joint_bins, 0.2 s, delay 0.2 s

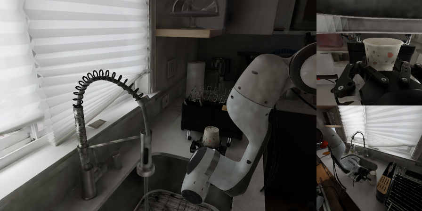R joints -19 24 14 -134 -103 86 158, 466 -315 73, 5 -100 5, 100 5 -1, 75. Camera 321 529 557, 41 -84 -36, -90 -44 0

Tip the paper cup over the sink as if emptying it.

128 130 128 129 128 128 129 228
